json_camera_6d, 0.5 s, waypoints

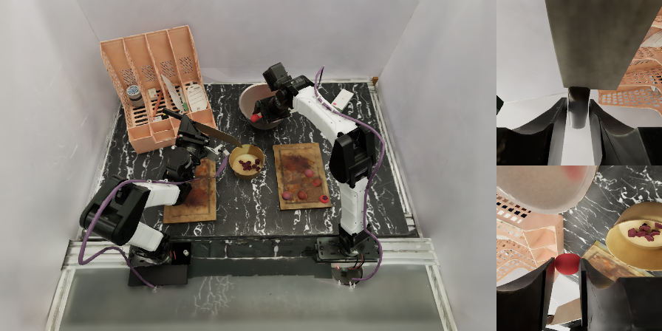R 38 -170 1000, -24 10 97, 34 94 -2, 26. L -202 -143 929, 12 -89 44, -30 39 87, 22. Camera 971, -1 -48 -88
{"right": {"position": [0.038, -0.170, 1.000], "rotation": [0.911, -0.321, 0.259, 0.336, 0.942, -0.017], "gripper": 0.026}, "left": {"position": [-0.202, -0.143, 0.929], "rotation": [0.945, 0.241, 0.222, -0.304, 0.393, 0.868], "gripper": 0.022}}

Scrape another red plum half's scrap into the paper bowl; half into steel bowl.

{"right": {"position": [0.055, -0.235, 1.051], "rotation": [0.910, -0.355, 0.212, 0.336, 0.934, 0.121], "gripper": 0.024}, "left": {"position": [-0.202, -0.143, 0.929], "rotation": [0.945, 0.240, 0.223, -0.304, 0.393, 0.868], "gripper": 0.000}}
